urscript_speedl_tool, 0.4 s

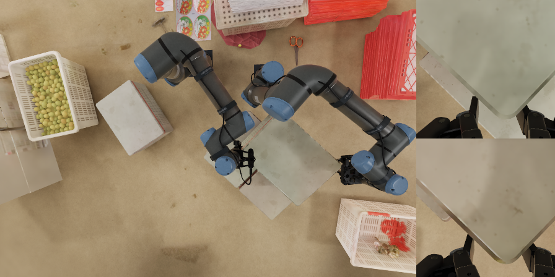R 518 1138 -272, -23 97 -1, -4 0 100, 52. L 40 1140 -211, 23 97 2, 3 1 -100, 42. Camera 1617, -11 99 -13, 99 11 0

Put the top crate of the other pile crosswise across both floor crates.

speedl(in_tool([-0.008, -0.003, 0.014, 0.00, 0.00, 0.01]), a=5) # right
rq_move(131) # right
speedl(in_tool([-0.001, -0.008, 0.014, 0.00, 0.00, 0.00]), a=5) # left
rq_move(242) # left
